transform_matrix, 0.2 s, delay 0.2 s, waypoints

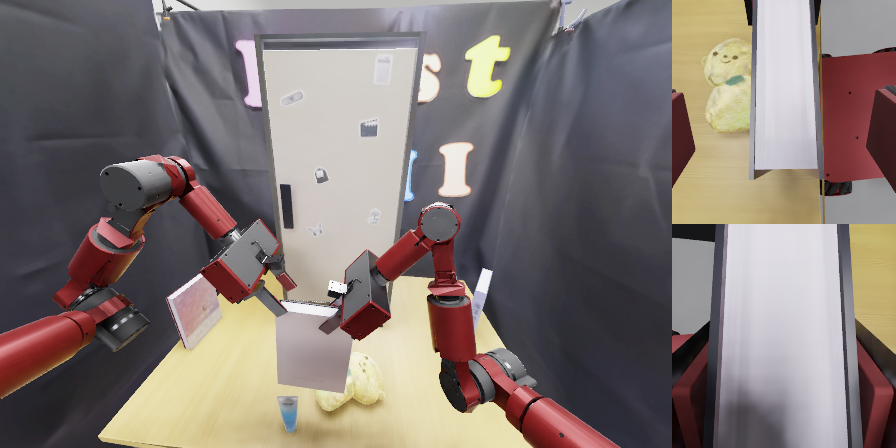R 429 15 383, 5 62 -78, 100 -9 0, 30. L 439 104 436, -5 -56 -83, -100 8 0, 64. Base. Camera 82 2 755, 91 0 -41, 0 -100 1
right matrix: 0.067 0.996 0.055 0.429 0.781 -0.087 0.619 0.015 0.621 0.001 -0.784 0.383; gripper: 0.030
left matrix: -0.066 -0.997 -0.049 0.439 -0.826 0.082 -0.557 0.104 0.559 0.004 -0.829 0.436; gripper: 0.064
base: 0.000 0.000 0.000

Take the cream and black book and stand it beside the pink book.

right matrix: 0.067 0.996 0.055 0.429 0.780 -0.087 0.619 0.016 0.622 0.001 -0.783 0.383; gripper: 0.000
left matrix: -0.072 -0.996 -0.058 0.440 -0.822 0.092 -0.561 0.096 0.564 0.007 -0.825 0.416
base: 0.000 0.000 -0.001
